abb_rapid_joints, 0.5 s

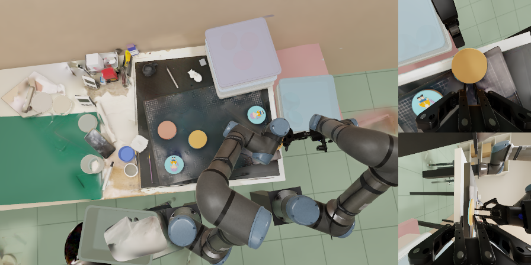R joints -119 -126 -122 -83 148 115, 322 -320 8, -1 97 -26, -1 26 97, 28. L joints -129 -115 -111 -44 90 72, 340 -201 20, 0 0 -100, -93 37 0, 21. Camera 177 140 1418, 17 -2 -98, -16 -99 -1
T_ROB_R: MoveAbsJ [-118.8,-125.8,-122.5,-82.8,147.6,114.6], vmax, fine, tool0;
T_ROB_R: g_MoveTo 27.7;
T_ROB_L: MoveAbsJ [-129.4,-114.5,-111.4,-44.0,90.0,72.0], vmax, fine, tool0;
T_ROB_L: g_MoveTo 21.5;

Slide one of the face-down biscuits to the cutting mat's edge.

T_ROB_R: MoveAbsJ [-118.2,-125.6,-123.2,-81.9,148.0,115.1], vmax, fine, tool0;
T_ROB_R: g_MoveTo 27.4;
T_ROB_L: MoveAbsJ [-129.7,-114.5,-111.6,-44.0,90.2,68.9], vmax, fine, tool0;
T_ROB_L: g_MoveTo 49.6;
